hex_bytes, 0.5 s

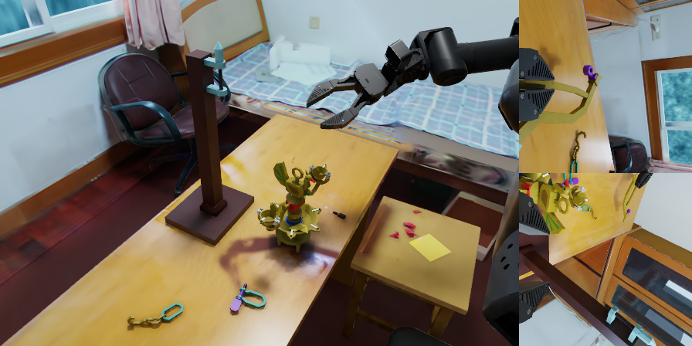R 135 437 796, -87 37 -34, -49 -49 72, 58. L -224 663 193, -64 31 70, 75 7 66, 10. Camera 760, 0 61 79, 100 0 0

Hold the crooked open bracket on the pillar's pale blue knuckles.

8CC79B8427A47E258A7589C7A8B8407BC91D967FFF
